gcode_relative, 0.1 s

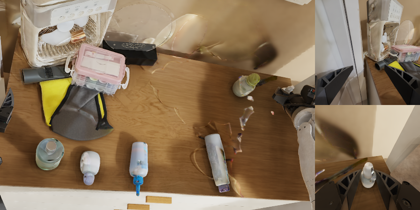R 630 -548 29, 80 -13 -58, -17 -99 0, 33. L 463 330 99, 93 -21 -29, -23 -97 -3, 90. Camera 131 207 873, 39 -31 -87, 1 -94 34

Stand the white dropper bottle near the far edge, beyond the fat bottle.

T1 G91 G1 X0.2 Y-0.3 Z0.4 A0.0 B0.0 C0.0 S0.0
